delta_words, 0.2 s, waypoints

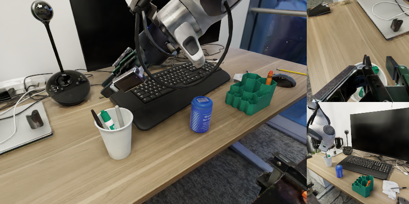R -107 186 354, -79 60 -13, -18 -3 98, 31. Camera 368, -2 54 84, 100 4 0

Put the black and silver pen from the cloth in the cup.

R right 41 up 34 away 7 tipaway 1 ccw 4 tipright 4 close 1
